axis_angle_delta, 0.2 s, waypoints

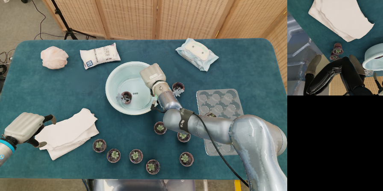R 544 -55 123, -9 24 -97, 93 36 0, 69, tips -22 86 128, -36 142 144, -29 81 87, -42 78 75, -55 82 61. L 359 327 177, -18 -49 -85, 94 -33 0, 67, tips 33 81 127, 49 137 137, 46 76 89, 53 76 66, 69 76 56. Camera 209 -26 859, 37 0 -93, -6 -100 -2

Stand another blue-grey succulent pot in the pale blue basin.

right position: 0.5 -3.7 0.1; rotation: -0.92 0.34 -0.18 0.2; gripper: 7.5; thumb: 0.0 0.0 0.0; index: 0.0 0.0 0.0
left position: 0.0 0.0 0.0; rotation: -0.50 -0.62 -0.60 0.1; gripper: 7.4; thumb: 0.0 0.1 -0.1; index: 0.0 0.0 0.0
